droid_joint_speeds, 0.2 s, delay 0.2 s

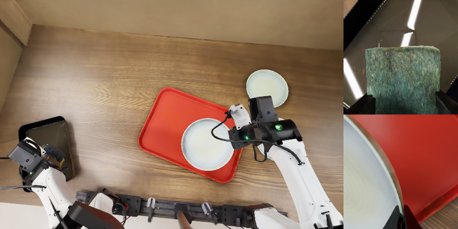R joints 13 81 64 -60 -13 -14, 266 -150 158, 15 27 -95, 49 -86 -16, 3. L joints 59 69 33 -23 -4 1, 137 498 94, 23 48 -85, 87 -49 -4, 45. Camera 74 51 924, 31 2 -95, 9 -100 1

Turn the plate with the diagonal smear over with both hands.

[0.09, -0.07, -0.02, 0.09, 0.10, 0.06, 1.00, 0.05, 0.33, -0.10, 0.41, 0.03, 0.00, 0.63]
